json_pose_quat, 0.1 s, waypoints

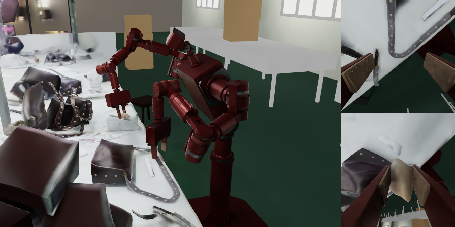R 561 -172 202, -13 26 -96, -89 -46 0, 28. L 489 355 214, 0 0 -100, -70 -71 0, 74. Base. Head -22 60. Camera 821 1575 853, -28 -90 -34, -95 30 0
{"right": {"position": [0.561, -0.172, 0.202], "rotation": [0.078, -0.846, 0.513, 0.125], "gripper": 0.028}, "left": {"position": [0.489, 0.355, 0.214], "rotation": [0.001, 0.925, -0.380, -0.002], "gripper": 0.074}, "base": [0.000, 0.000, 0.000], "head": [-0.383, 1.049]}

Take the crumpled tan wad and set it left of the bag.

{"right": {"position": [0.560, -0.173, 0.201], "rotation": [0.079, -0.848, 0.508, 0.126], "gripper": 0.010}, "left": {"position": [0.525, 0.270, 0.214], "rotation": [0.024, 0.925, -0.374, 0.064]}, "base": [0.000, 0.000, 0.004], "head": [-0.376, 1.049]}
